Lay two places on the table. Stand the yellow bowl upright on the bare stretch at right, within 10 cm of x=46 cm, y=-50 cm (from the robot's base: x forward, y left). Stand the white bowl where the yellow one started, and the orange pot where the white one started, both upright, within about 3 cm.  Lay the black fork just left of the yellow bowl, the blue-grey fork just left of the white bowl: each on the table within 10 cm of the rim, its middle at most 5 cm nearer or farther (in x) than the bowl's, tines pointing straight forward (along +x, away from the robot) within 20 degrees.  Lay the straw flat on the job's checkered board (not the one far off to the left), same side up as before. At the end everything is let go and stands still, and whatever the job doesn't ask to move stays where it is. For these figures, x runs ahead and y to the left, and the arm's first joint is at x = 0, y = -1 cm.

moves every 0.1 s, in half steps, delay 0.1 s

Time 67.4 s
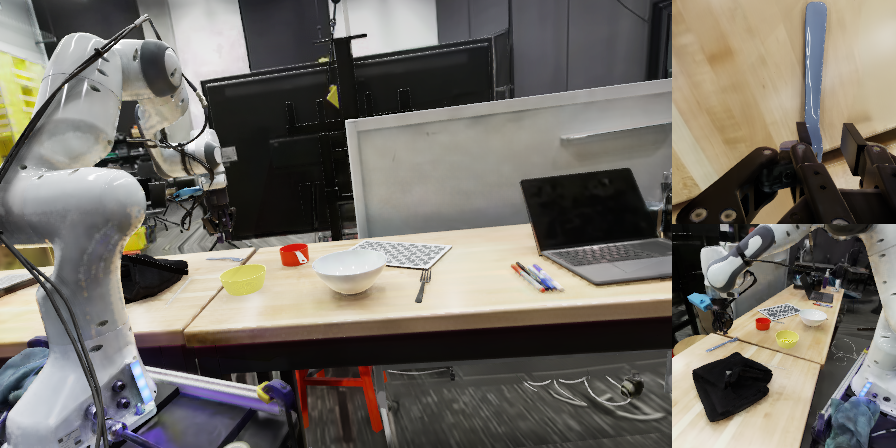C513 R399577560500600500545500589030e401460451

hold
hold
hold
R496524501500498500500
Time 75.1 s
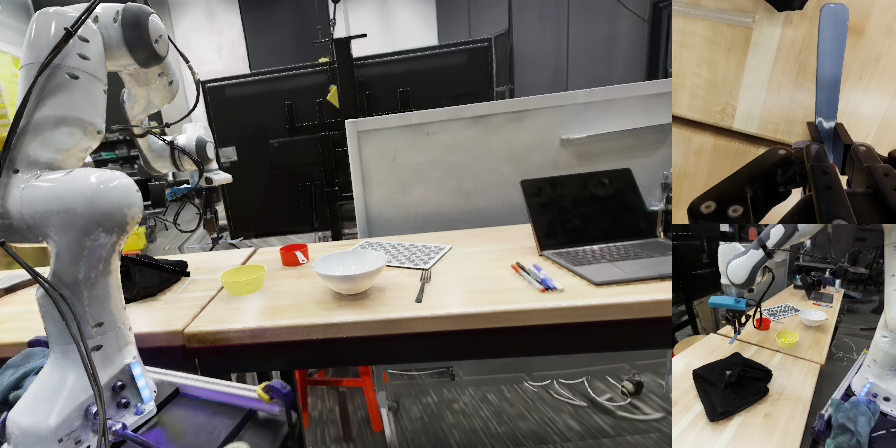C513 R399573539498600497479503598014e403448437

R511492422507446496490
R511496422507446496490
R511498422507448496490
R508500423507448498490
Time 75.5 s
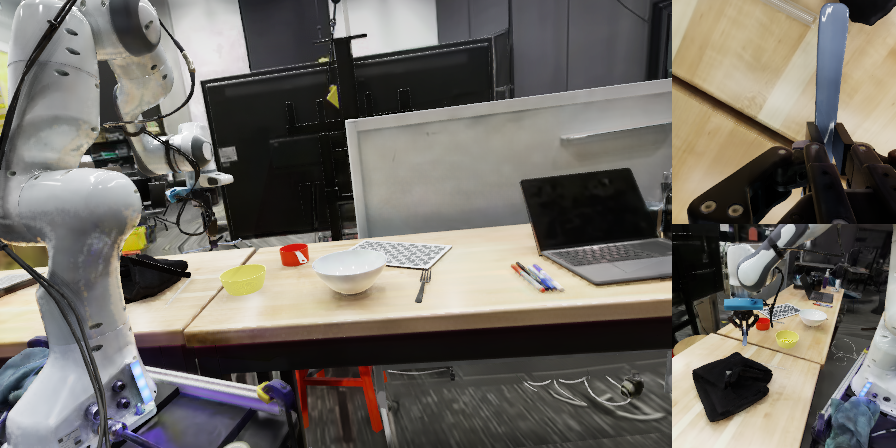C513 R400573531499600497453502588014e402444431

R508502423507448498490
R508506425509448498490
R509510428509448498490
R509516429509448498490
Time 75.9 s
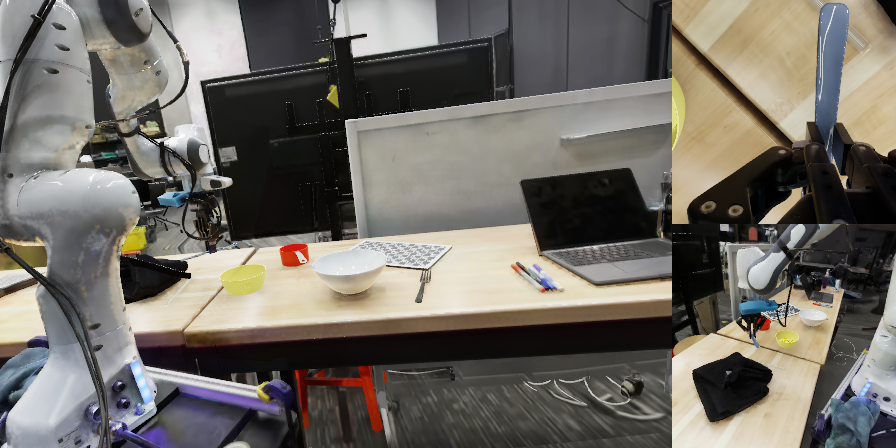C513 R400575522499600497431502572014e402442426

R508522431507446498490
R508530440507446498490
R508536446507448498490
R506540458507462498490
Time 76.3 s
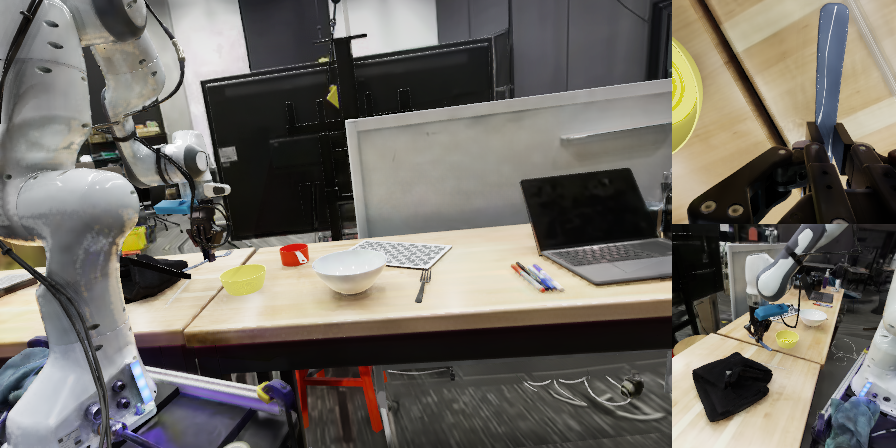C513 R401579514499600497414501550014e401440423

R507540471507474498490
R506538481507484496490
R506536487507490496490
R507534490507492496490
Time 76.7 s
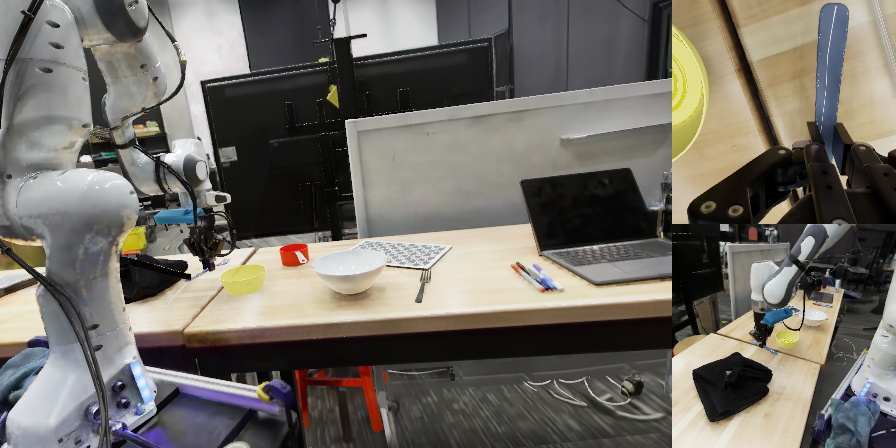C513 R401585511499600497408500539014e402441424

R509530492507494498490
R511528493507494498490
R511526493506494495490
R511526493506494495490
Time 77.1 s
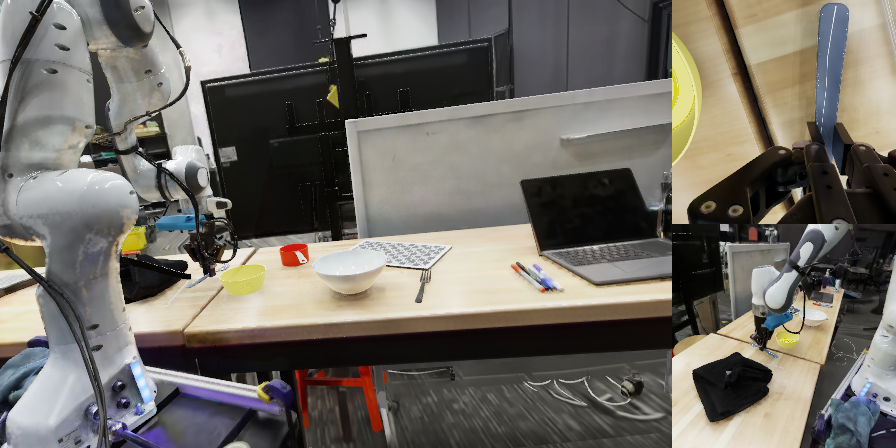C513 R400588510498600497407499537014e403442427

R509520492506496495490
R508514494506498495490
R508508494507498496490
R507504496507498496490
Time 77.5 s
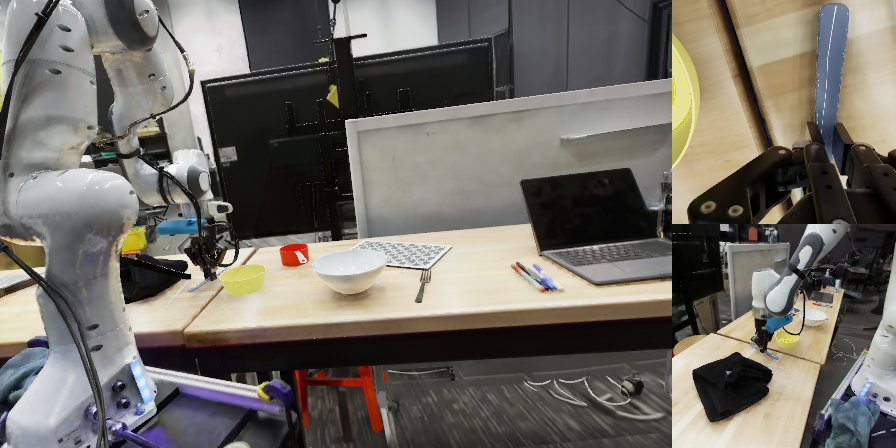C513 R401591510499600497406500535014e404443428

R508504494507500496490
R508504494506500495490
R507504492
R502500492
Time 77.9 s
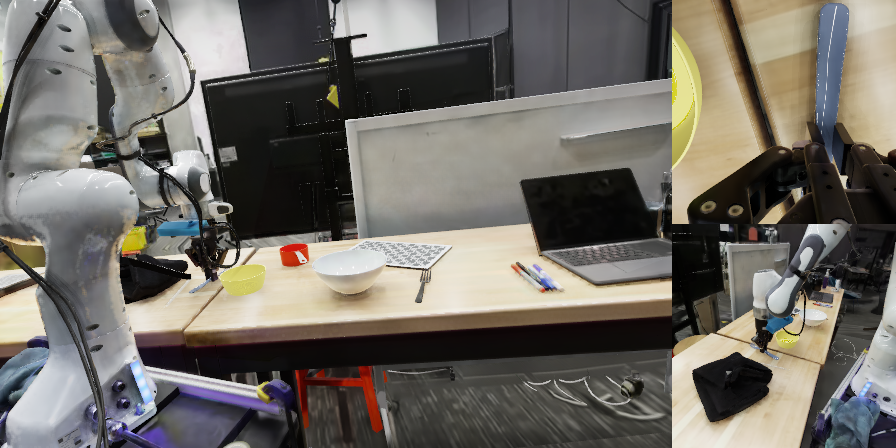C513 R402591510499600499406500534014e404443428

R499498496
R499494498
R498494499
R500492500
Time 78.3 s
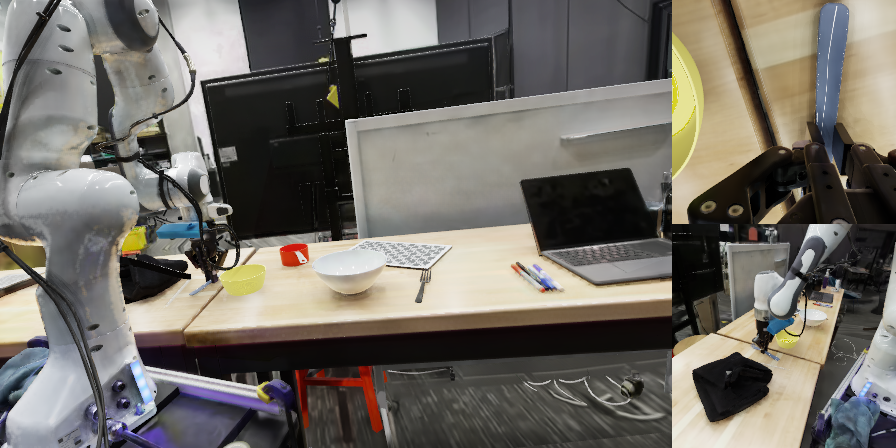C513 R402592509500600500406500535014e404443428

R502494499
R502496499
R501498496
hold
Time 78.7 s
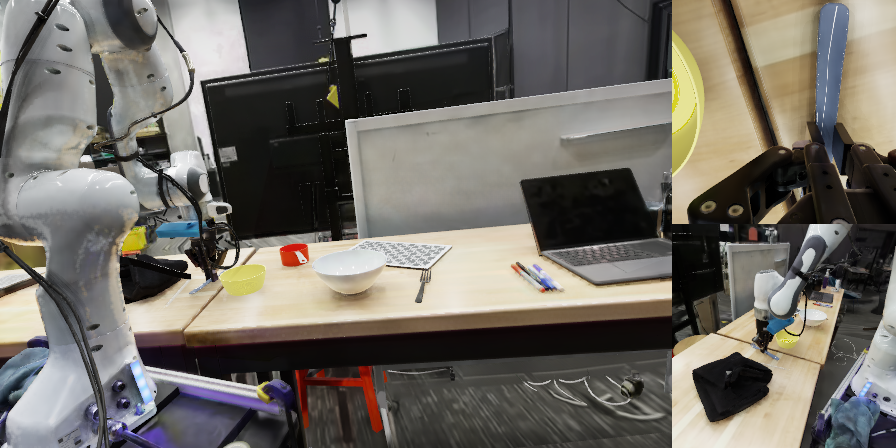C513 R402591510501600500406500535014e403443428

hold
hold
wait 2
R500498500499498502517
R500498500499498502517
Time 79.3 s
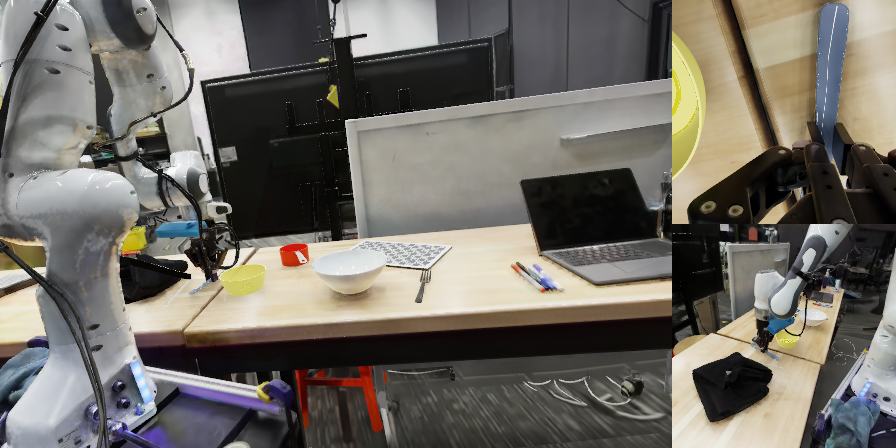C513 R402591509501600500406500535014e403443427

R500494500499498502517
R500492500499498502508
R501470498498500499500
R501448496
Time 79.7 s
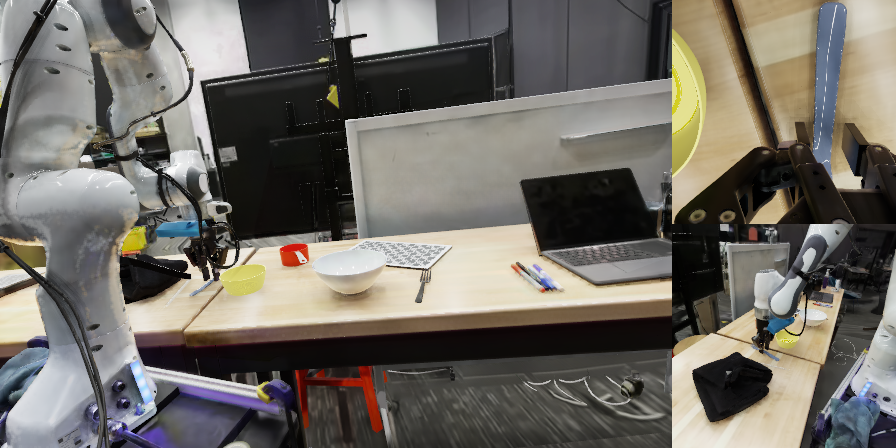C513 R402591510501600501406501535032e403442426

R521422473491500487510
R538404451488498476510
R544416442489498474507
R542438444492500477500
